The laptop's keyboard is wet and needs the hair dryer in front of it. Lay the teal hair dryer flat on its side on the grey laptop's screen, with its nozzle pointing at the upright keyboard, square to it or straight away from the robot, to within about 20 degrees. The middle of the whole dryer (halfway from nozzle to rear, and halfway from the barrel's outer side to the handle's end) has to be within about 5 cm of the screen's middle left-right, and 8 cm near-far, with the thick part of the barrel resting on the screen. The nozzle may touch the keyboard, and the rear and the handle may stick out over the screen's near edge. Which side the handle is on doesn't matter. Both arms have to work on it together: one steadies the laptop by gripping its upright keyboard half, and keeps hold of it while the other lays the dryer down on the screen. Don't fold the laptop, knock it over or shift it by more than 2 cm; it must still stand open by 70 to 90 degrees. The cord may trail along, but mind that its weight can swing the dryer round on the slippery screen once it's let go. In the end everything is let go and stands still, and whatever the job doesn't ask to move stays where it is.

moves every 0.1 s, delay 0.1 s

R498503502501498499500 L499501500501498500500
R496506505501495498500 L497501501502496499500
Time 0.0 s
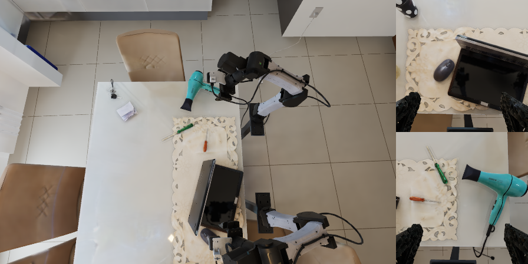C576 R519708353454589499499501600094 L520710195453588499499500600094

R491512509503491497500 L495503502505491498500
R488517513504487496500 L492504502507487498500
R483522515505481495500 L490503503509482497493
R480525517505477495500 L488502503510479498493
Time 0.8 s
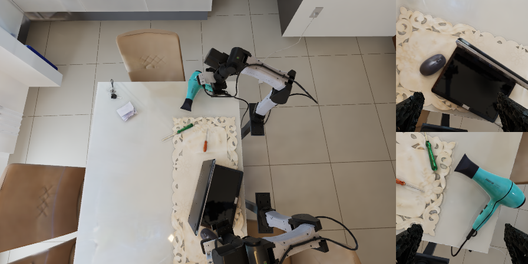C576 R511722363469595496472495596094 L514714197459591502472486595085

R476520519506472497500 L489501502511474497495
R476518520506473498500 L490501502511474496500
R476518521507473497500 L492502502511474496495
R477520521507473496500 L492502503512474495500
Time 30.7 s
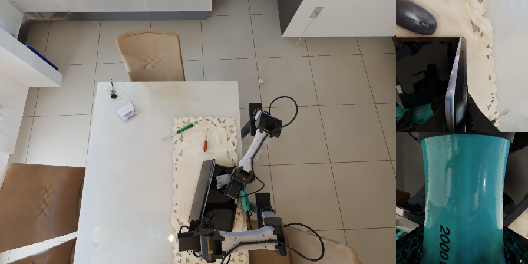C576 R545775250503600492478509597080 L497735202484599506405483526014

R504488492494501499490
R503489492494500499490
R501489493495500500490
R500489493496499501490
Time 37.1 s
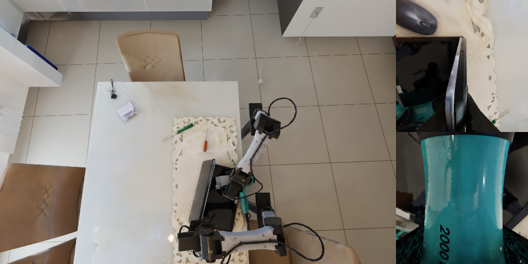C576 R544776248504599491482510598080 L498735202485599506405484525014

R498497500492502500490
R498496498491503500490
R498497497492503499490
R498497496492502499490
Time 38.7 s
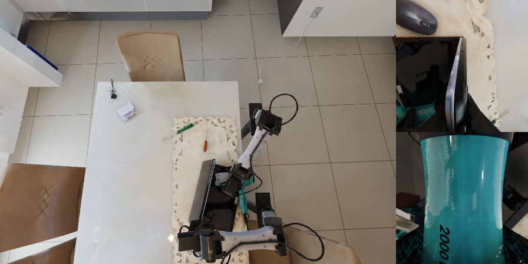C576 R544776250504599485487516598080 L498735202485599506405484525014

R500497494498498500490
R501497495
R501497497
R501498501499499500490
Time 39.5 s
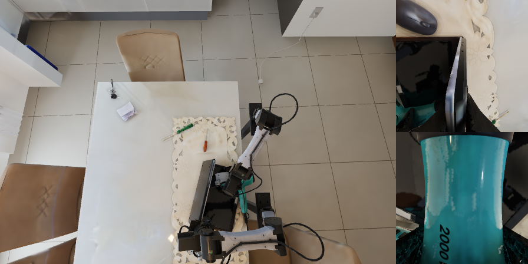C576 R544776250504599484486516598080 L498735202485599506405484525014

R502500511
R502500512503500500490
R503501513504499500490
R503501513505499500490
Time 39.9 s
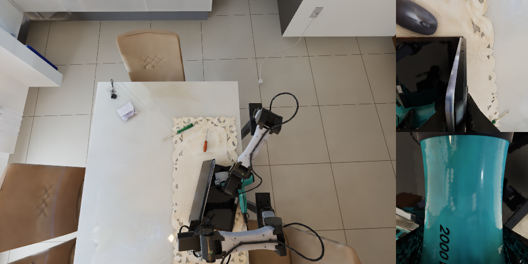C576 R543776250504598483487518598080 L498735202485599506405484525014

R503501513505499500490
R503501513505499500490
R503500513505499500490
R503501513505499500490
R503501513505499500490
R503501512505499500490
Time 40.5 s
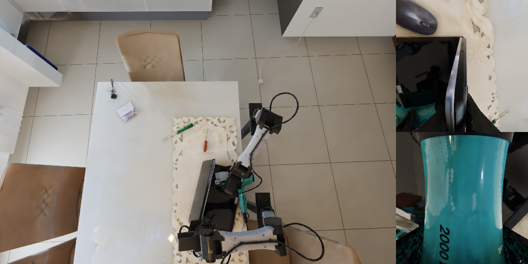C576 R543776251503598483486517598080 L498735202485599506405484525014

R503500510504500500490
R503500508504500499490
R504501508503500499490
R504501506503500499490
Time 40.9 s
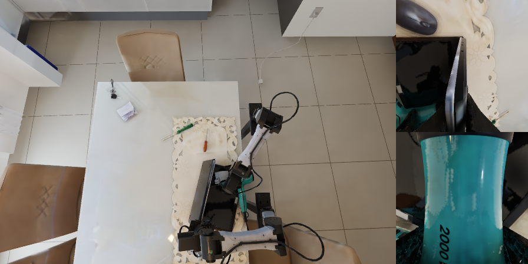C576 R543775251502599484486517598080 L498735202485599506405484525014

R504501506503500499490
R503501505
R503501504
R503500502
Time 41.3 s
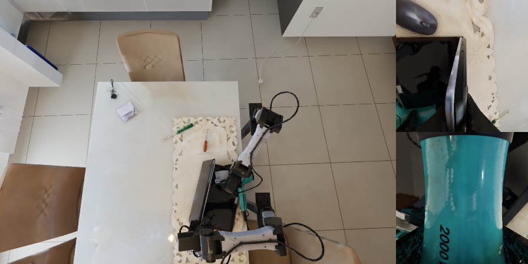C576 R543775253502599485486515598080 L498735202485599506405484525014

R502500501
hold
R501500498
R500500497
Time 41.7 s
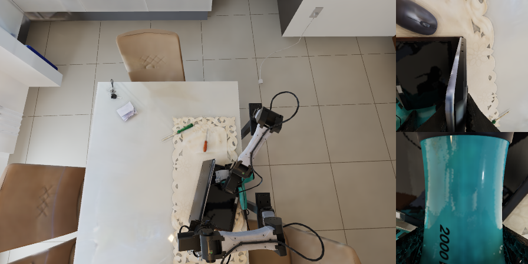C576 R544776254503599487486513598080 L498735202485599506405484525014

R500500496
R500500496
R500500496
R500500496
R500500496
R500500497499500500507
R500500497
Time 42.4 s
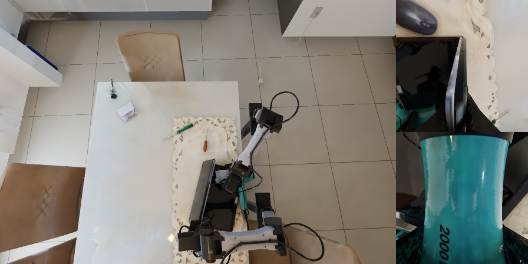C576 R544776254503599487486513598080 L498735202485599506405484525014

R500500497
R499500497
R499500497
R499500497499500500514
R499500497
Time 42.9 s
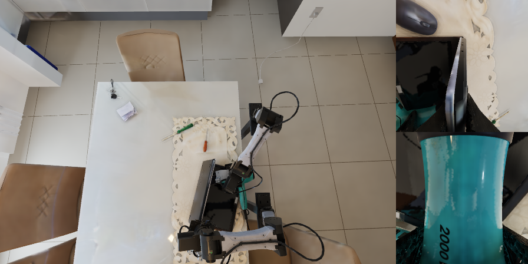C576 R544776254503599487486513598084 L498735202485599506405484525014

R499500497499500500495
R499500497499500500487
R500500497499499500492
R500501498
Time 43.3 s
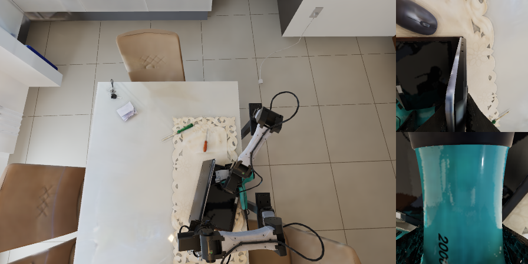C576 R544775254503599487487513598080 L498735202485599506405484525014

R500500498
R500500498
R500500498
R500500498
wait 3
R500501499500500500514
R500501500500500500514
R500502501500500500508
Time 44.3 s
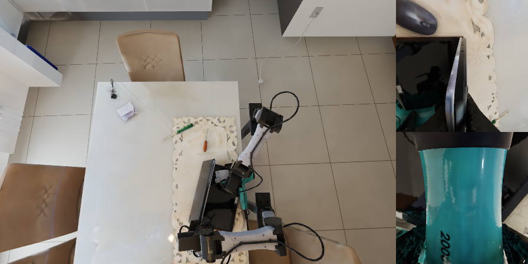C576 R543775253503599486487514598093 L498735202485599506405484525014

R501503502
R501503502
R501503502
R501503503
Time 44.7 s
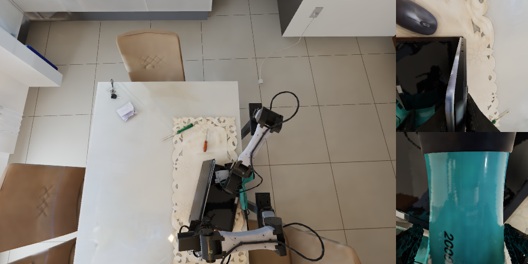C576 R543775253502599486486514598093 L498735202485599506405484525014

R502503503
R502503503
R502503503
R502502503
R501501502
hold
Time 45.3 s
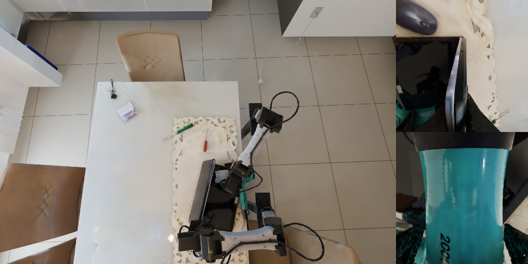C576 R543775253503599486487514598093 L498735202485599506405484525014

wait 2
R500495501501500501500
R500490502501500502500
R499478503502500506500 L500501500500500500540
R498466505502500509500 L500500500500500500540
R500451506503500512500 L500503500500500499530
R502439505502501513500 L499515500500499495500
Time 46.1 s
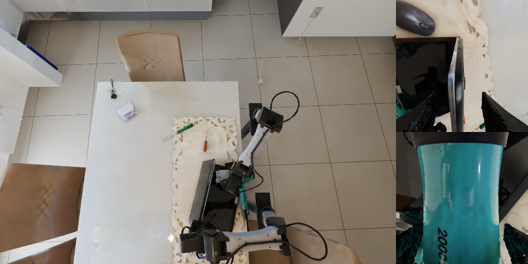C576 R544772254499599489485511598093 L498729202478597505406477526053

R501449505501502510500 L497524500501499493500
R507453506502503507500 L498519499501499493500
R512457507504503504500 L499512499501499494500
R511463506503503503500 L500506500501499496500
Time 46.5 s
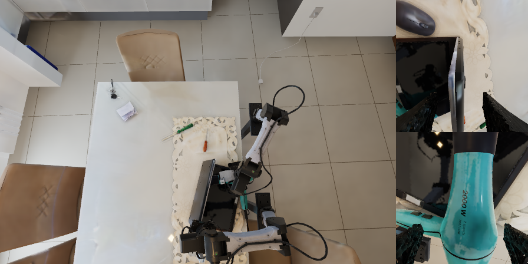C576 R546760252493599488482511598093 L498732202482598506405481526053

R509469506502503503500 L502490500501499499512
R505477510503504502500 L502480499501499502512
R503478509502504502500 L503476499501499503506
R502478505501503503500 L504484498
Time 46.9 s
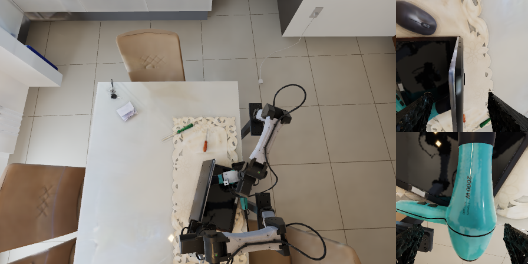C576 R548756252493599489483510598093 L498728202481598506406480526065

R501481505500503503500 L505487498502499502500
R501483505500502503500 L504487498502499504500
R499484505500503503500 L503486497502500506500
R499484505500503503500 L503483498502500507500
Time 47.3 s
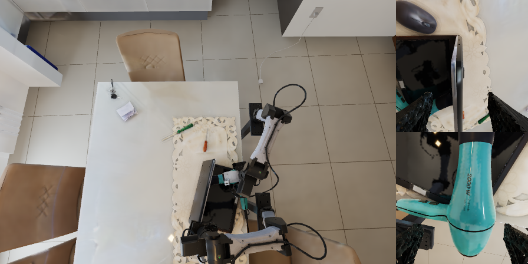C576 R549755252493599489483509598093 L499726202480598507406479526065

R499484505500502503500 L503481498502500508500
R499485504500502503500 L502484498501499507500
R500488503 L501484498501499508500
R500494502 L500484498502499508500
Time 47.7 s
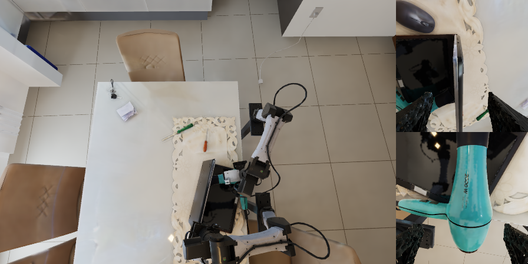C576 R549751253490599489484509598093 L500722202476597508407475526065

L500486498502499508500
L499489498501500506500
L498492499500500505500
R500502499 L497494498500500504500
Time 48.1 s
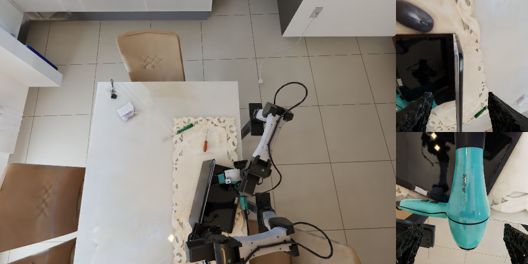C576 R549750254490599490485508599093 L501720202474596509407472525065

L497494498500500504500
R500502499 L497494498500500504505
L497494498500499504500
L497495498500499504500
L497496499500500503500
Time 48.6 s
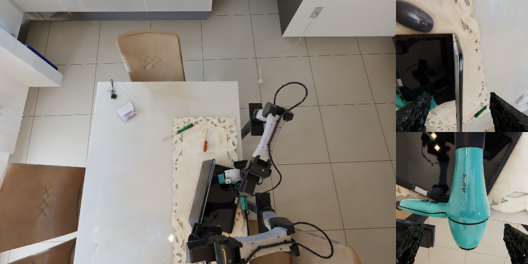C576 R549750254490599490485508599093 L501719202472596509408470525069

L497498499
L498501500
L498502500
L498502500
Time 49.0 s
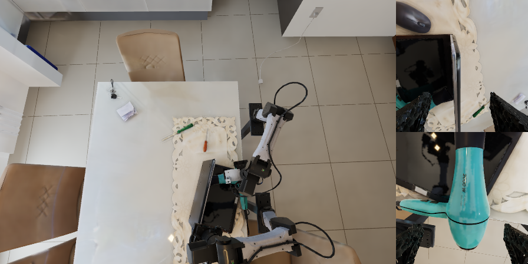C576 R549750254490599490485508599093 L500718202470595509408469525069

L499502500
hold
L500502500
L500502500
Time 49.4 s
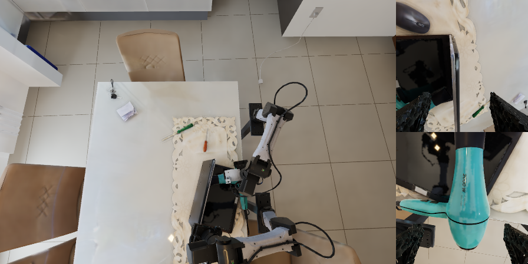C576 R549750254490599490485508599093 L500718202470595509409468525069

hold
hold
hold
hold
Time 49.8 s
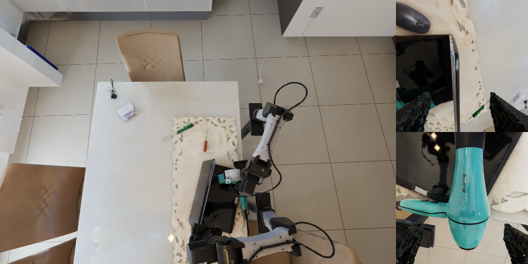C576 R549750254490599490485508599093 L500718202470595509409468525069

hold
hold
hold
hold
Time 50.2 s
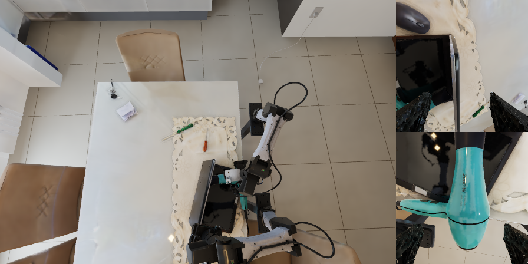C576 R549750254490599490485508599093 L500718202470595509409468525069

done
